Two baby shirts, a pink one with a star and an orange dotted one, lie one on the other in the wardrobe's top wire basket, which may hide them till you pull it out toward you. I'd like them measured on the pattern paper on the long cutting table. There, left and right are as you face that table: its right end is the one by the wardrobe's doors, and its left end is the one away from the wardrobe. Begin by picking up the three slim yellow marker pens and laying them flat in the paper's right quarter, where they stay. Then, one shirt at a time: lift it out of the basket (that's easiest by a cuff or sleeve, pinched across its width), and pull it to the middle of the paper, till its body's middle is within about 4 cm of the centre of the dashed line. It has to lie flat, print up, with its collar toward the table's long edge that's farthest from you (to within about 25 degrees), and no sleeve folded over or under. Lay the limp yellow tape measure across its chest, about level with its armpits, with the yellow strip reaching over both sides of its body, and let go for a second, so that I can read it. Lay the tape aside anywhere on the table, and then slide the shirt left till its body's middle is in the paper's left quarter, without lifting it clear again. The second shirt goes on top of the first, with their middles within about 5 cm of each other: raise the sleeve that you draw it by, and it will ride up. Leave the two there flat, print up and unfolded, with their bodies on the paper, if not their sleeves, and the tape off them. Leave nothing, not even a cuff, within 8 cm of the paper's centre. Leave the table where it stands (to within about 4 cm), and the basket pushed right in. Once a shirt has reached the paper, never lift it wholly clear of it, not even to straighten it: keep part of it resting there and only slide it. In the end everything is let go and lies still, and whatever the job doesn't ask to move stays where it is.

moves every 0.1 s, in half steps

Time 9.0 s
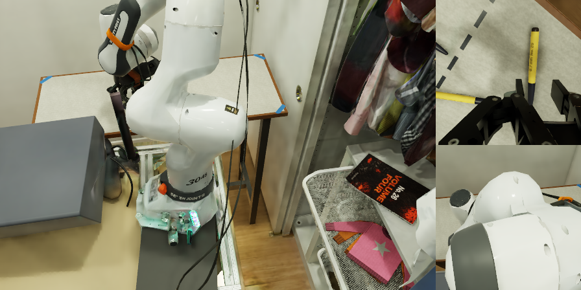C549 R425731495500600499430499428038e484581443

R498510501
R497510500
R497512500
R496512501
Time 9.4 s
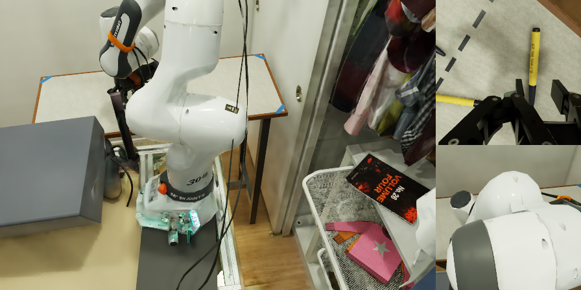C549 R424734495500600499430499428038e483582444

R496512501
R498510501
R498512501
R497512500
